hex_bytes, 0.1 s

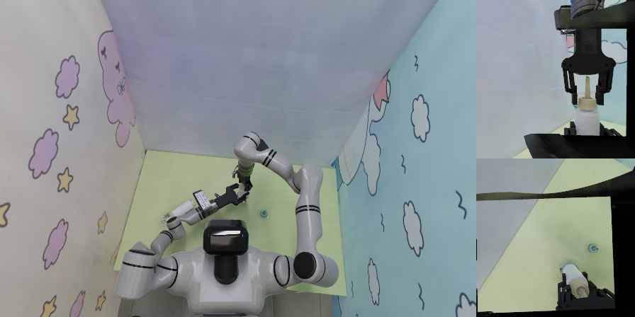R 48 1101 465, 0 100 0, 51 0 -86, 37. L 48 1161 466, 86 0 51, 51 1 -86, 42. Camera 1316, 2 88 47, 100 -2 0

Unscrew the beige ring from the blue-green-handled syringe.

8008007D28008008006C680B7FF804800800800FFF
